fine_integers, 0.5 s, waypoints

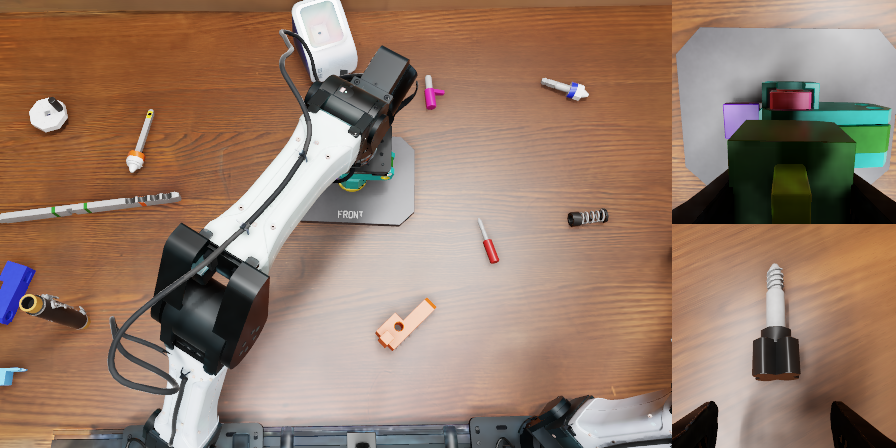R 297 -545 62, 54 -27 -80, -44 -90 0, 57. L 406 9 122, 25 -1 -97, -6 -100 0, 46. Camera 49 44 896, 31 -1 -95, -2 -100 0
29709,-54509,6214,27769,-6493,9262,5659,40588,944,12201,31101,-944,4031,4561

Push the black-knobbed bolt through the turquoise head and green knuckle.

31404,-55472,3636,28006,-6216,9209,5764,40585,947,12190,31103,-952,4029,0
